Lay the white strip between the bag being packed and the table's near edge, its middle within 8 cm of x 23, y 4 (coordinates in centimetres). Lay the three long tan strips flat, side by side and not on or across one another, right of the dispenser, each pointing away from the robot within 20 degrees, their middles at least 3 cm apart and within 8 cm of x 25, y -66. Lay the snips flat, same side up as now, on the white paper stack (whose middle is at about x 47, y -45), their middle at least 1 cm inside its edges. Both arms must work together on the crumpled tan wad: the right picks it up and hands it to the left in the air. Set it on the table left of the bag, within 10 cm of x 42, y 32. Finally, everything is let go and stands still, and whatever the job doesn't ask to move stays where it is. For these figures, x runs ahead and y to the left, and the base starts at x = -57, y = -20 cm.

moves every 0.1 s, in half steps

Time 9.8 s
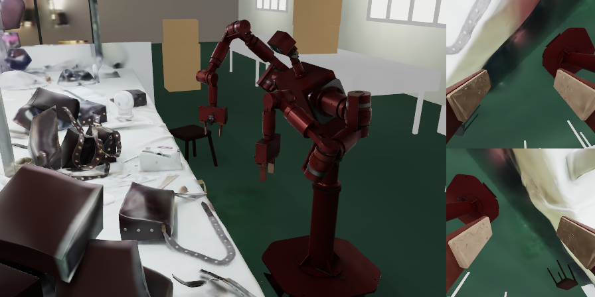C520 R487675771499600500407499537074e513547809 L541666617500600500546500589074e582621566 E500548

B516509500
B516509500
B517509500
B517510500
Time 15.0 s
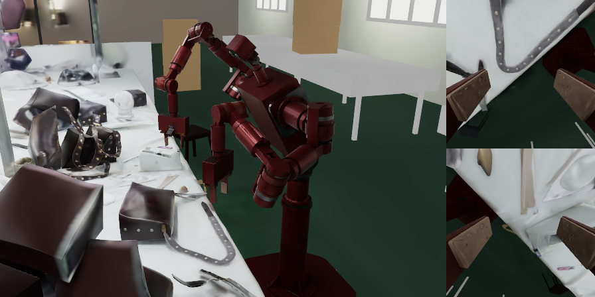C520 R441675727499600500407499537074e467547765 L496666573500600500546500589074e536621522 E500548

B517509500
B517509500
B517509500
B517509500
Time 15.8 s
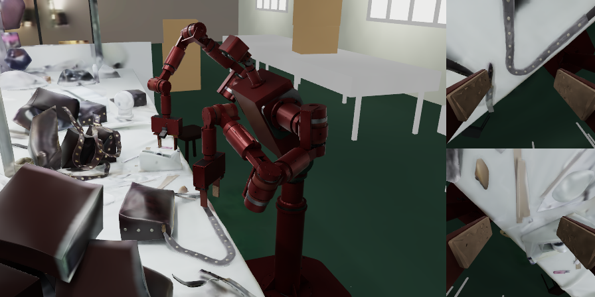C520 R435675721499600500407499537074e461547758 L489666567500600500546500589074e530621516 E500548

B508505500
hold
hold
hold
hold
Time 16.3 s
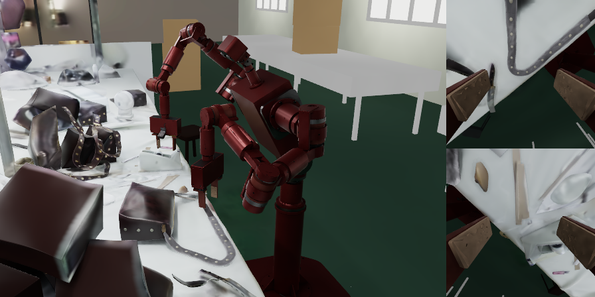C520 R433675720499600500407499537074e459547757 L487666565500600500546500589074e528621515 E497549

E391563
E391563
E438522
E485501
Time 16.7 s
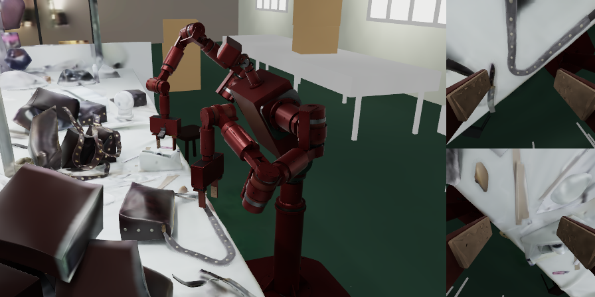C520 R433675719499600500407499537074e459547757 L487666565500600500546500589074e528621515 E478560

hold
hold
R500506500e494506504
R504520500502498498500e480518505
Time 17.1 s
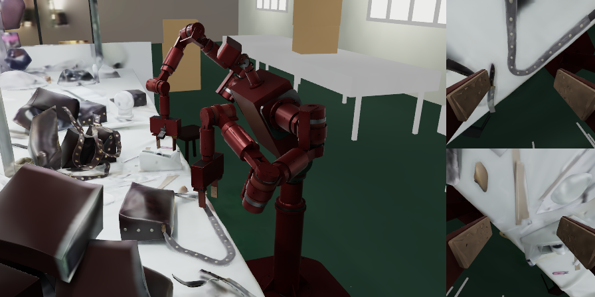C520 R433677719499600500407499537074e458549757 L487666565500600500546500589074e528621515 E478560

R508538502502496496500e466534505
R510554502502496494500e454550510
R510566500504496494500e446564510
R510574498e444576512
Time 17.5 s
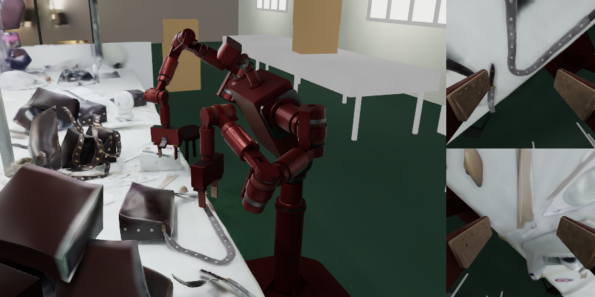C520 R435689719503600502406502535074e448560759 L487666565500600500546500589074e528621515 E478560

R506578496500496500500e447582516
R502578494e451584518
R500574492498502502500e459584517
R498568492496504502500e467578517
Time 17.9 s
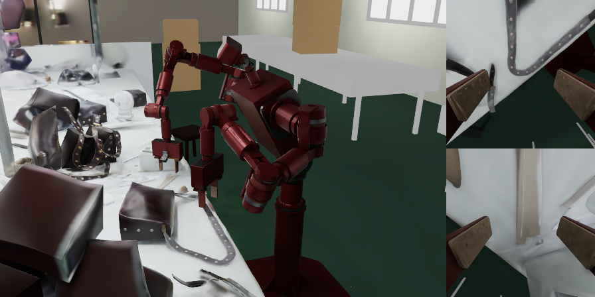C520 R435705718502600501406501535074e438577763 L487666565500600500546500589074e528621515 E478560

R496556494496502502500e475566515
R496542496498504502500e484550513
R498526498e490530506
R500510500e496510502
